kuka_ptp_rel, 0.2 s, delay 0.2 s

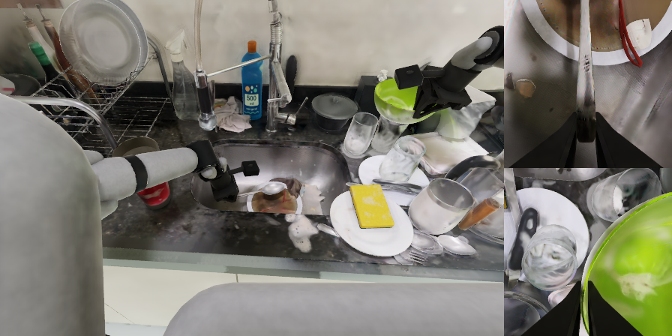R joints -62 66 -52 -92 2 14 -68, 562 -327 192, 22 13 -97, 98 -5 21, 6. L joints -42 32 -63 -78 11 37 -39, 523 126 -81, 10 -26 -96, -95 -31 -1, 15. Torso joints 699. Base. Camera 62 60 529, 69 1 -72, 0 -100 -1

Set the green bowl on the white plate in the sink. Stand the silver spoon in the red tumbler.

R: PTP_REL {A1 0.00, A2 0.03, A3 0.24, A4 0.00, A5 0.05, A6 0.00, A7 -0.12}
R: GRIP(0.0)
L: PTP_REL {A1 -0.32, A2 0.02, A3 -0.03, A4 0.00, A5 0.04, A6 0.18, A7 0.00}
L: GRIP(0.0)
